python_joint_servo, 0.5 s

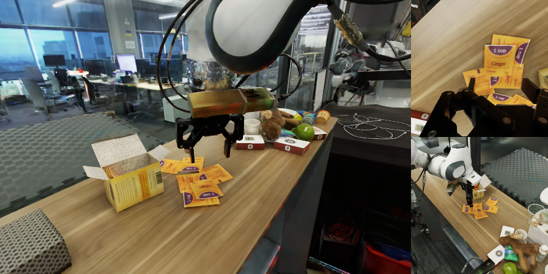R joints 6 21 1 -109 -9 135 48, 649 60 85, 10 -7 -99, 59 81 1, 74. Camera 383 391 313, 59 -71 -38, -78 -63 -3
arm.servo_j([0.098, 0.369, 0.018, -1.897, -0.150, 2.352, 0.831])
arm.gripper.move(0.074)

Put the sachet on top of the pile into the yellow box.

arm.servo_j([0.114, 0.439, 0.010, -1.820, -0.165, 2.349, 0.863])
